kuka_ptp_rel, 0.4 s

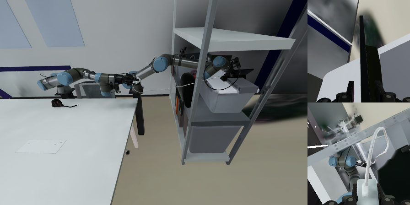R joints -21 -163 -26 1 112 113, 409 530 313, 0 99 -14, -43 -13 -90, 26. L joints -19 -148 -38 -35 135 17, 265 1365 315, -47 76 -45, 75 7 -66, 33. Camera 1321 682 716, -83 -2 -56, -1 100 -3

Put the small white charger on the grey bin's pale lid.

R: GRIP(0.0)
L: PTP_REL {A1 -1.05, A2 6.32, A3 -11.05, A4 5.51, A5 -1.00, A6 1.23}
L: GRIP(62.5)
